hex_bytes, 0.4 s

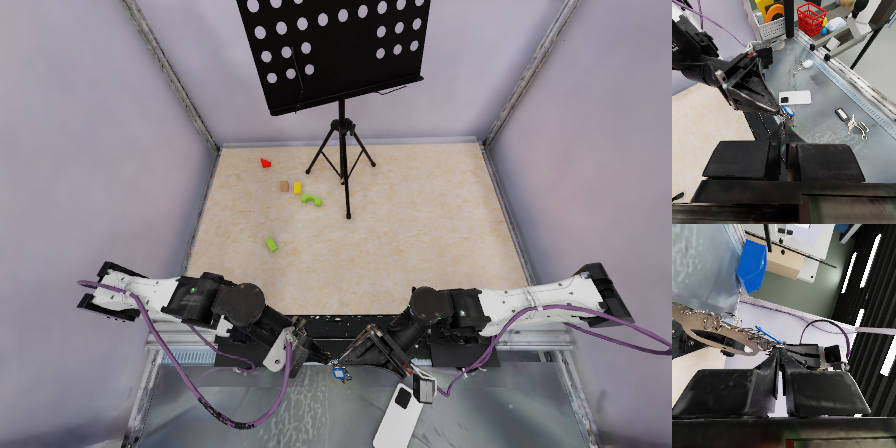R 1 576 20, -75 10 -65, 9 -96 -26, 3. L -45 571 26, 83 32 -46, -52 10 -85, 2. Camera 860, -3 87 48, 100 4 0

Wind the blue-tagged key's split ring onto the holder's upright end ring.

7B57EF7B786F66E80DFFF7D379B7C28A183A85AFFF
